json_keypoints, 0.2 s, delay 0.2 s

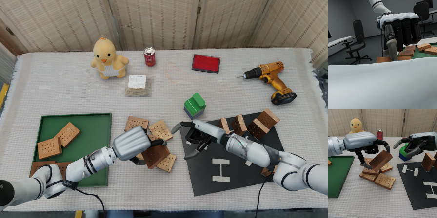R 393 -72 180, -37 93 -2, 90 35 -26, 91, tips -23 73 143, -26 152 150, -37 81 95, -41 87 70, -53 92 57. L 373 19 158, -19 -61 -77, 50 -74 46, 85, tips 0 75 139, 12 150 148, 23 82 97, 37 84 82, 59 86 88. Camera 197 -27 902, 41 1 -91, -3 -100 -2
{"right": {"points": [436.7, -183.1, 182.7, 342.7, -91.0, 194.4, 442.3, -52.1, 165.7], "thumb": [-23.0, 72.8, 142.7], "index": [-26.5, 151.6, 149.6], "middle": [-36.6, 81.0, 94.6], "ring": [-41.2, 86.9, 70.3], "little": [-53.4, 91.5, 57.4]}, "left": {"points": [395.2, 92.0, 250.7, 399.0, -19.6, 182.2, 346.7, 58.0, 133.8], "thumb": [0.3, 74.7, 139.2], "index": [11.9, 150.0, 148.1], "middle": [22.7, 81.8, 96.9], "ring": [37.0, 83.9, 82.0], "little": [59.2, 85.5, 87.6]}}

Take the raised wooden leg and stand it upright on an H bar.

{"right": {"points": [429.5, -156.5, 178.5, 333.4, -65.0, 191.9, 437.9, -24.5, 161.4], "thumb": [-23.0, 73.2, 142.6], "index": [-26.6, 151.3, 149.6]}, "left": {"points": [391.1, 79.2, 254.6, 380.6, -17.9, 178.6, 353.0, 27.1, 148.9], "thumb": [0.3, 74.6, 139.2], "index": [12.0, 149.4, 148.1]}}
